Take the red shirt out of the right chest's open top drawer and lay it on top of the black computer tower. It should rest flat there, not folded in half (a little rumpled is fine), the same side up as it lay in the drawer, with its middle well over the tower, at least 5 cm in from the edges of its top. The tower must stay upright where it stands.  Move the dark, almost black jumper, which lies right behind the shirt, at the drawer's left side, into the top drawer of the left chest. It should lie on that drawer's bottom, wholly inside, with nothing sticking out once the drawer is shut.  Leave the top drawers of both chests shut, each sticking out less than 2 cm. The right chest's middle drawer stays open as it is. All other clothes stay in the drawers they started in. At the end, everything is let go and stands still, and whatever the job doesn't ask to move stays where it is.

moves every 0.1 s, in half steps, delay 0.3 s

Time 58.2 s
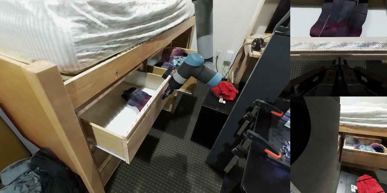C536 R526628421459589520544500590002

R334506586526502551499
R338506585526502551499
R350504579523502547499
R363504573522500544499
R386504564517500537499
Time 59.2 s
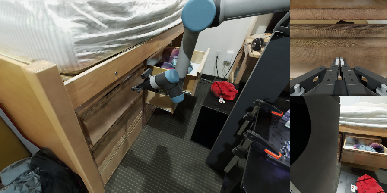C536 R478629444423552538544500590002

R496506507
R501506504
R503506503
R505506503
R505506503
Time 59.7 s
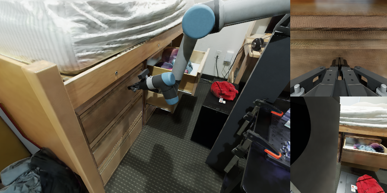C536 R474629446421547539544500590002

R503504503
hold
hold
hold
hold
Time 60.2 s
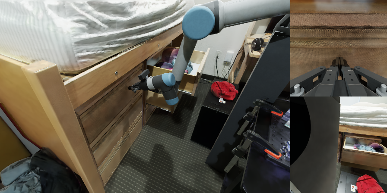C536 R475630447421547539544500590002

hold
R508494500497500497499
R517490501496500495499
R546476507492500488499
R569460515490500482499
R608440524485500471499
R639422531483500463499
R666410537479500458499
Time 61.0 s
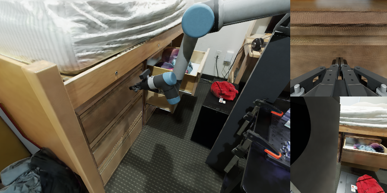C536 R478630447422550538544500590002

R686400540478500454499
R696402547478500454499
R702406552478500454499
R704416559479500458499
R704426568480500462499
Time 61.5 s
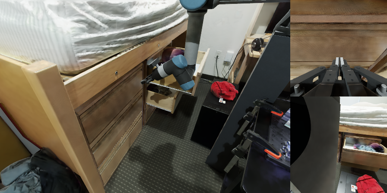C536 R502618453435569532544500590002

R703440578482500468499
R702452587485500471499
R701466598487500477499
R701478606490500480499
R699486613491500484499
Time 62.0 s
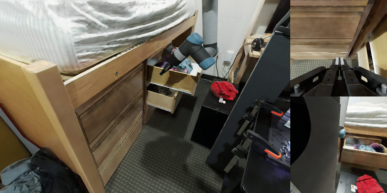C536 R533608463451584524544500590002

R699492617492500488499
R699496619495500489499
R698498622495500489499
R700498621495500489499
R699500619495500489499
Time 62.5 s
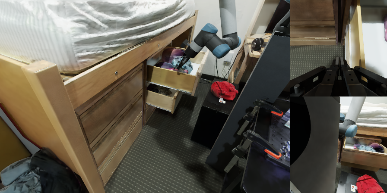C536 R560606478459589520544500590002

R700500621495500489499
R700500621495500489499
R697500620495500489499
R694500617495500489499
R679500607495500489499
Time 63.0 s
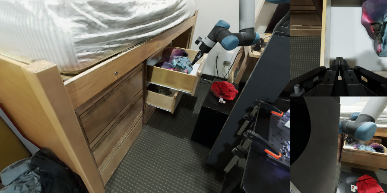C536 R593606499465592517544500590002

R664498599495500491499
R639498585495500491499
R618498573496500493499
R588498557498500494499
R567498542
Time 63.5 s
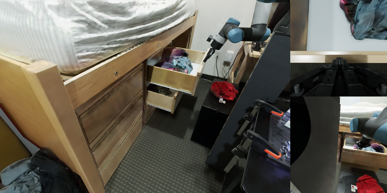C536 R618607514469594515544500590002

R542496527
R526496517
R514496510
R509496508
R504496505
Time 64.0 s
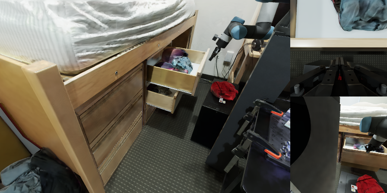C536 R630607521472595513544500590002

R504496505
R503496503
R501498504
hold
hold
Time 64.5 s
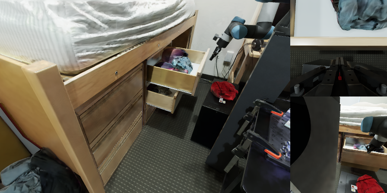C536 R632607522472595514544500590002

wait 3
R499510498
R499520498
R498548499
R497574497
R497598497
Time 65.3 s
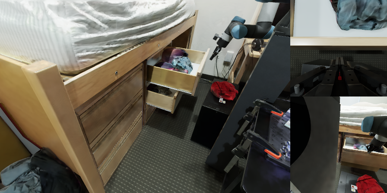C536 R632607523472595514544500590002

R495612497
R491604498
R487592500
R484568501
R482550503
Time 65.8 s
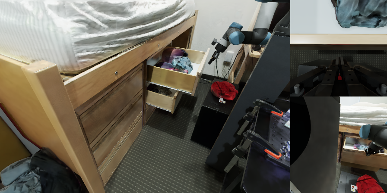C536 R632617523472595514544500590002

R480534504499500502499
R476524505
R473516506499500504499
R469512507
R467508508501500504499
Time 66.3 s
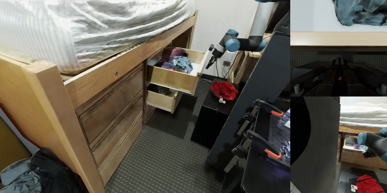C536 R629627524472595514544500590002

R465506509
R458506513502500508499
R451506517503500510499
R427506528507500515499
R407506539508500520499
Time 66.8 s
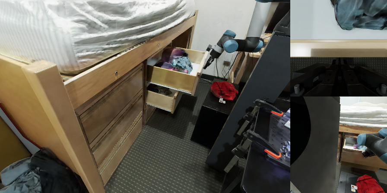C536 R625628527471594515544500590002

R378506552512500526499
R354506563514500531499
R338506572517498535499
R327506578517498537499
R323504579518498538499
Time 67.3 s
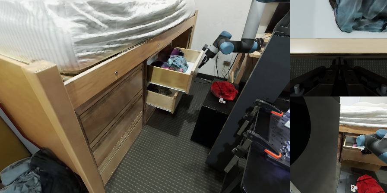C536 R613628533462591519545500590002

R321504579518498538499
R321504579518500538499
R321504577518500538499
R321504577518500538499
R321504577518498538499
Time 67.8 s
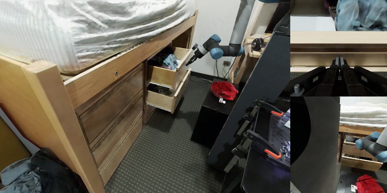C536 R590629544447581526544500590002

R323504577518498538499
R324506574518498538499
R337506568515498535499
R348506563514498533499
R371504552513500528499
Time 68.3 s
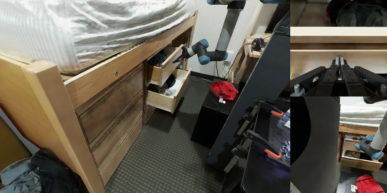C536 R563629558433566534545499590002

R391504541509500524499
R419504529508500519499
R441506518506500513499
R462506507503498510499
R477508501
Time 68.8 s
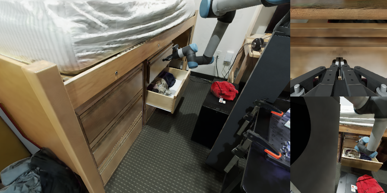C536 R540629569423551539545500590002

R489508497
R494508494
R498508492
R500508492
R500508492
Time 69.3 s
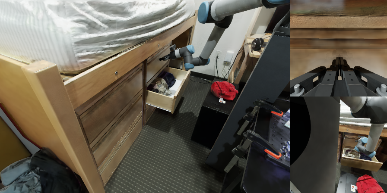C536 R536629571421547539544500590002

R500506494
R499504496
hold
hold
hold
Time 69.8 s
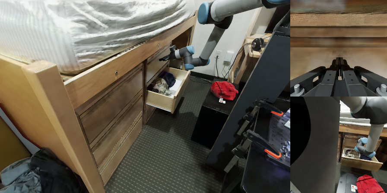C536 R535630570420547538544501590002

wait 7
R508494498
R517492495
R541480483500500500515
R561470473502500499515
R590458460502500499540
R613446447502500499540
R621442444502500499540
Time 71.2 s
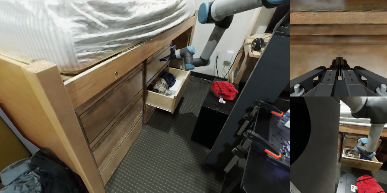C536 R537630569421547538544501590002

R622440442500500500540
R610446448500500500540
R597452454500500500540
R573462465502500501539
R555470475502500501531
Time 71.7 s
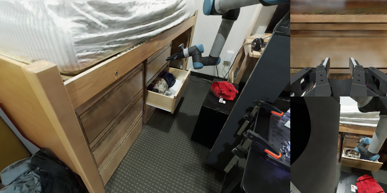C536 R553623561421548538544500590043

R535478485502500501523
R521484494502500499511
R512490498
R506492500
R504494501
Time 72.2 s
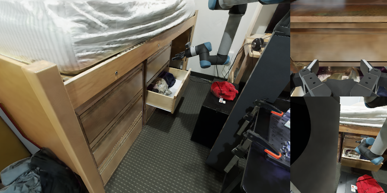C536 R564618555421547539544500590085

R503494503
R503496503
R501496504
hold
hold
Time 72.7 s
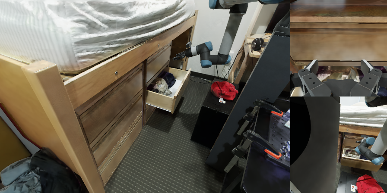C536 R564618555421548539544500590085

hold
hold
hold
hold
hold
